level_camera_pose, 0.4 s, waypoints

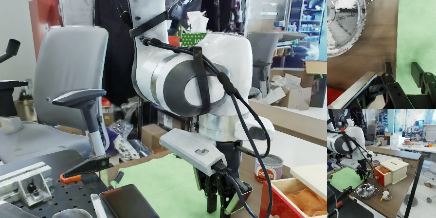R 110 357 482, 0 100 0, -54 1 84, 36. Camera 371, 0 28 96, 100 0 0
R528589371500600500446501584036

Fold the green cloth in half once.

R528589371500600500446500584000
